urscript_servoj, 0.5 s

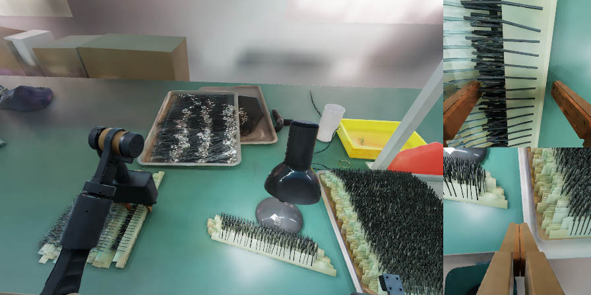R joints 131 -102 32 140 -42 -131 -149, 397 -297 88, 61 -8 -79, -12 -99 1, 0. L joints -152 -118 102 -86 19 120 -10, 638 244 22, 7 -2 -100, -11 -99 2, 59. Base. Camera 266 0 573, 77 -1 -64, 0 -100 1
servoj([2.2836, -1.7817, 0.5566, 2.4358, -0.7322, -2.2899, -2.5974]) # right
rq_move(255) # right
servoj([-2.6575, -2.0680, 1.7885, -1.4924, 0.3271, 2.1027, -0.1710]) # left
rq_move(47) # left
set_base([0.000, 0.000, 0.0000])

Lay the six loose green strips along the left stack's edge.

servoj([-2.6621, -2.0700, 1.8008, -1.5497, 0.3515, 2.1382, -0.1609]) # left
rq_move(52) # left
set_base([0.000, 0.000, 0.0003])
